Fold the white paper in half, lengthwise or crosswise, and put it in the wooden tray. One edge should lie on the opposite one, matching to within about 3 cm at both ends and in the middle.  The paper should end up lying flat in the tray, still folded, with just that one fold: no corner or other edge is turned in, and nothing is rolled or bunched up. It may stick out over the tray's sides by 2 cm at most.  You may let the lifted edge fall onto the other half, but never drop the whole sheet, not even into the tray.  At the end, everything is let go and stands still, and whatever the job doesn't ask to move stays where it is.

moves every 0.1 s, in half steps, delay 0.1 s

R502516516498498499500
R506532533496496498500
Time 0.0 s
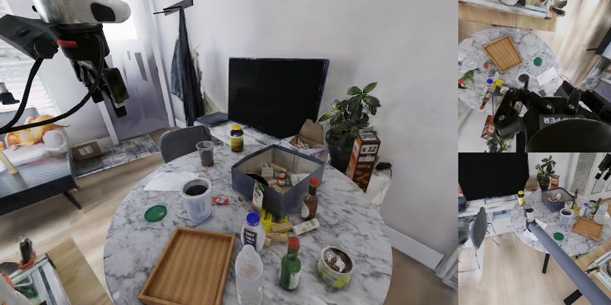C529 R431532360488596525421476556088e374472243

R510552554495492496494
R510566569495488496494
R513572574493486495500
R512572576493486497500
R514572577493486497500
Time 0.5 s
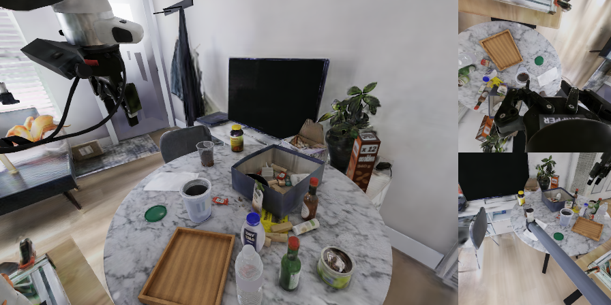C529 R432541368489597522418479554082e379466250

R515568580495486496500
R516566582495486496492
R515564584495486496492
R514564586493486497494
R516564587493486497500
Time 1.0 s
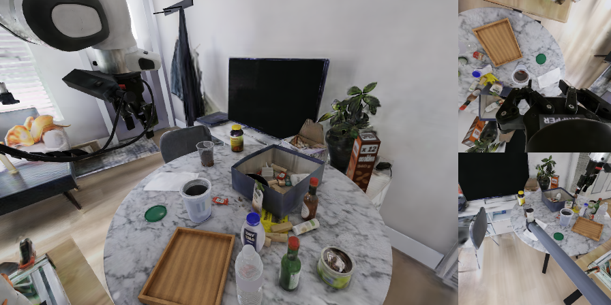C529 R434555379491598518415483549073e387459265

R517566589493486495500
R520566588493486495500
R520568588493484495492
R520568588493484495492
R520568588493484495494
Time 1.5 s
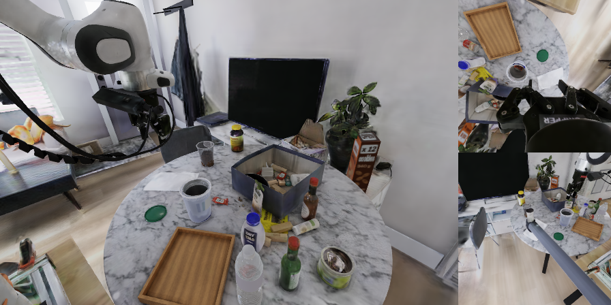C529 R437568392492599513411487544068e397456283

R519570590493486495500
R519570590493486495500
R519570590495486496500
R516570591495488496492
R516570591496488494492
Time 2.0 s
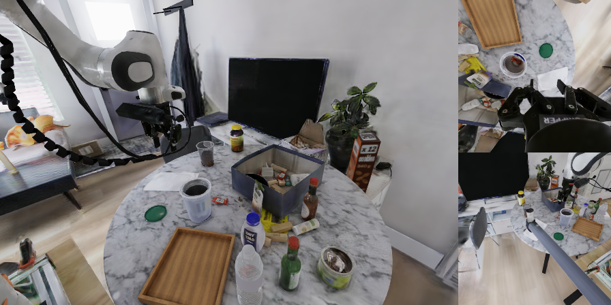C529 R439581405494599508407491537064e406459302

R516570591494488493495
R516570591494490493500
R516570593493490495500
R516570591495492496500
R518572592495490496491
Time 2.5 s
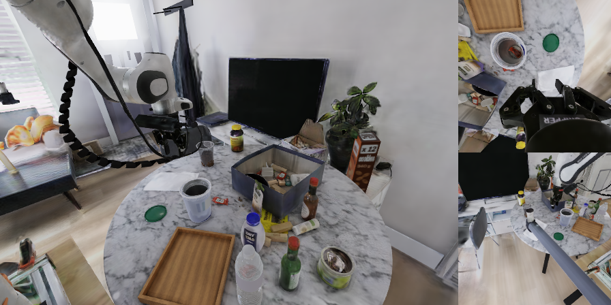C529 R442594417496600504405495529057e414466318

R520576588496490494491
R518576587494490493494
R520580584496494494500
R519582579498496495500
R521584576
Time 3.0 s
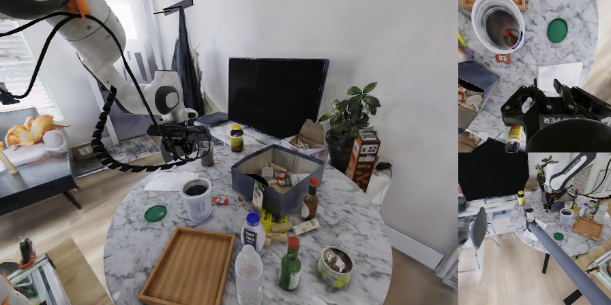C529 R443607430498600500403498523048e420477333

R521586569
R522582563
R518572555
R517560548
R516540541
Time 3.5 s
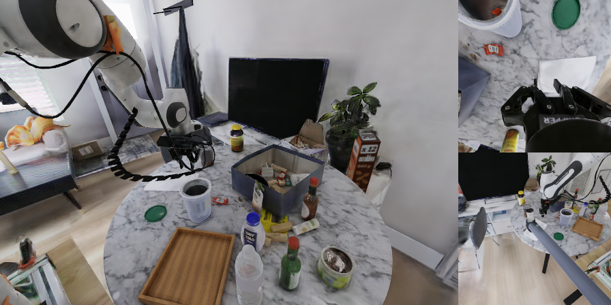C529 R445623438497600499402498522048e424488344

R514530534
R513524531
R513522527
R513520525
R512520524
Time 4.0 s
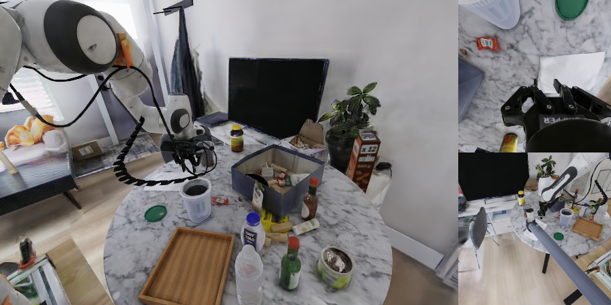C529 R445629441497600499402498522048e425494348

R512518522
R512518522
R511514520
R511510520
R510504517
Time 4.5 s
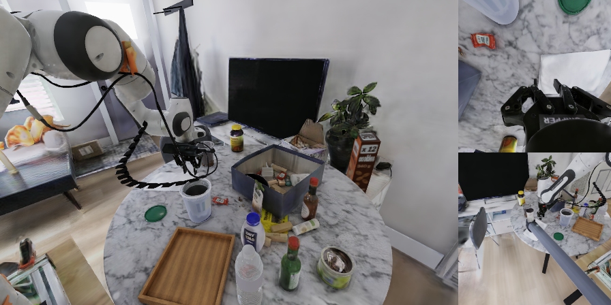C529 R446632443497600499402498522048e425497350

R509500515
R510498513
R510498513
R507500509
R504502506
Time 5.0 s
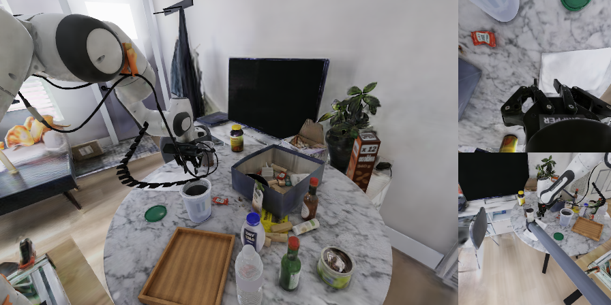C529 R446632444499600500403499522048e425498350

R503502503
hold
hold
hold
hold
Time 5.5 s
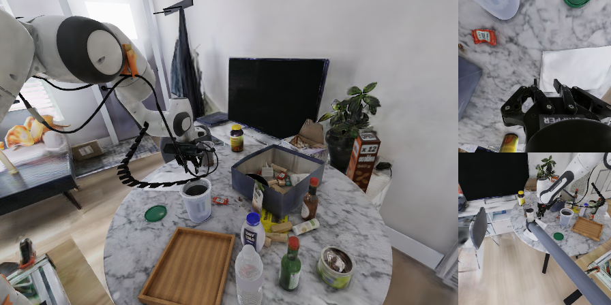C529 R447633445500600500403500523048e424499351

hold
R499524497
R500548496500502500500
R500560496
R502562496
R502552501
R503540503
R502532505
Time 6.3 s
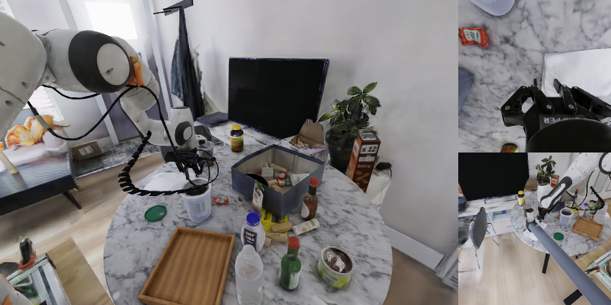C529 R447642444500600500403500523048e425504353

R502528505
R500520504500502500460
R500512504500502500460
R500504504500500500460
R505506498498502499466
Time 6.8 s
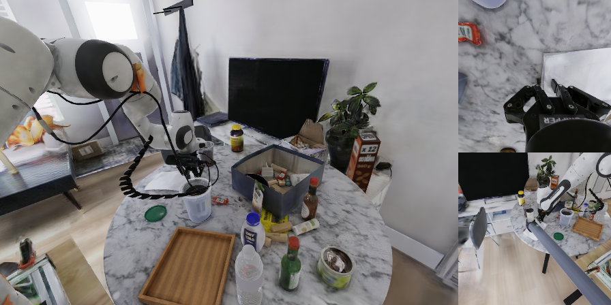C529 R446646445500600500403500523029e425507354

R507508494498502499476
R500510494497500501486
R495508496499500502491
R495508496499500502491
R495508496499500502491
R495508496
R495506496
R495506496
R495506496
R493480495
R491454496
R488412497
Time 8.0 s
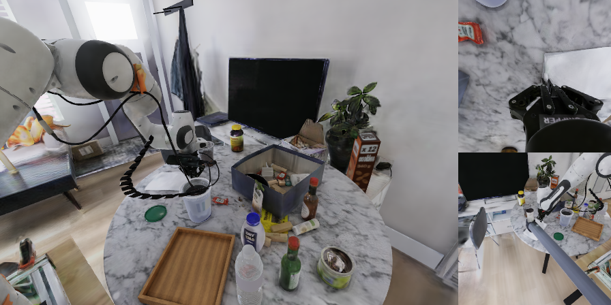C529 R448646445500600500403500524009e425507354

R484368498
R480328496
R479352489
R475346481
R470346473
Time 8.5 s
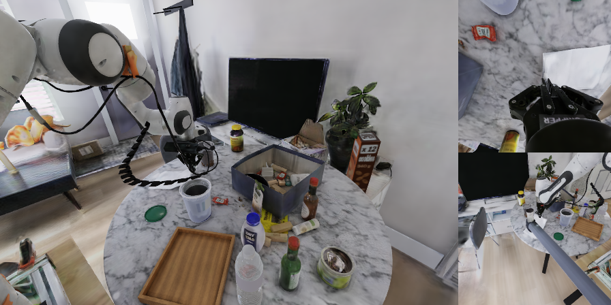C529 R447630448501600501403501524009e424499351

R467336469
R461324462
R465362464
R460360455
R452362448
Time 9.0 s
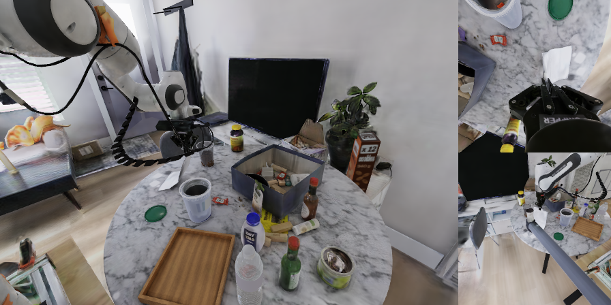C529 R445606447501600500403501524009e420486343

R446350441
R453378446
R456388445
R460402445
R467428454
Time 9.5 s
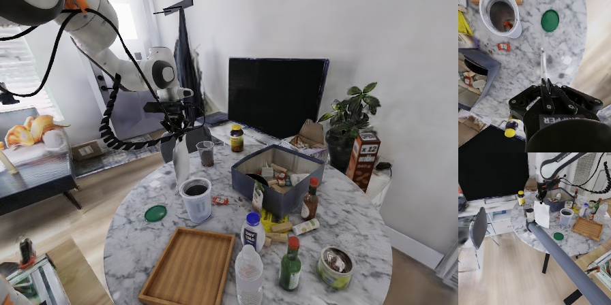C529 R440588443501600500403501524009e416476334

R473446461
R478464469
R479472472
R480474475
R481474477
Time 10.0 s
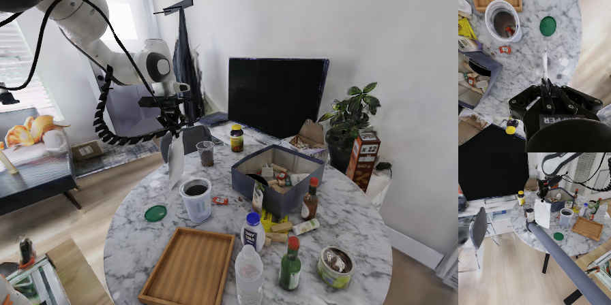C529 R438583440501600500403501524009e415473331

R484472481
R489476485
R496486490
R500496496
R502504501
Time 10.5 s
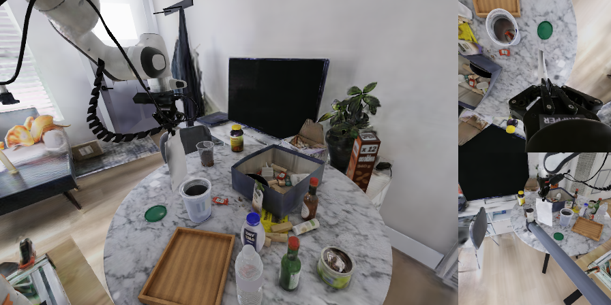C529 R435579437500600500403500524009e413470327

R503508503
R504506506
R505504509
R505504509
R505504509
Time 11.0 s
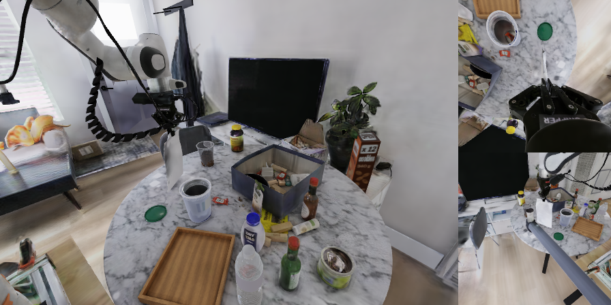C529 R435579436500600500403500524009e413470327

R502504510
R502504510
R501504509
R501502509
R501500509
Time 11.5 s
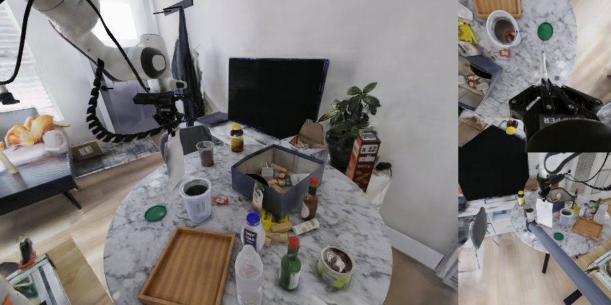C529 R436580437500600499403500524009e413470327

R501500507
R500498504
hold
hold
hold
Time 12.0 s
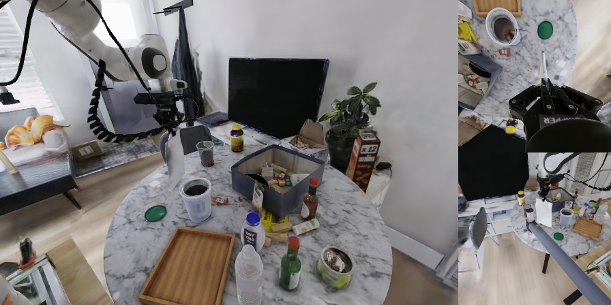C529 R436580438499600500403500524009e413470327

R488498476500508500491
R477496451500516500491
R464494425498526499491
R454490401499532497491
R449482388501536498491
R458482407502528496491
R458480403502528496491
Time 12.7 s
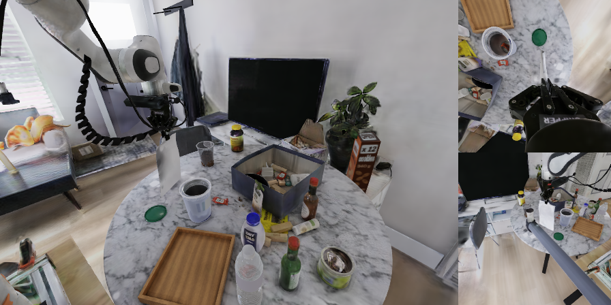C529 R430580429498600499407499537009e411467322

R458482398502532496491
R453486390502536496491
R461488406502528496491
R460486403502528496491
R457486400503532499491
